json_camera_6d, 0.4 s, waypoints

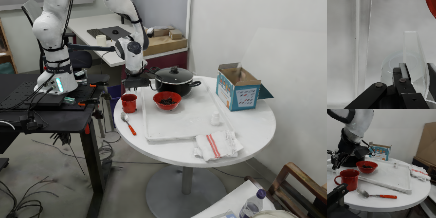R -183 -118 1492, -13 53 84, -97 10 -21, 24. Camera 767, 1 -85 -53
{"arm": {"position": [-0.183, -0.118, 1.492], "rotation": [0.198, 0.842, -0.501, -0.972, 0.103, -0.212], "gripper": 0.024}}

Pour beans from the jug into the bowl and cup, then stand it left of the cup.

{"arm": {"position": [-0.183, -0.114, 1.489], "rotation": [0.228, 0.829, -0.510, -0.966, 0.128, -0.224], "gripper": 0.000}}
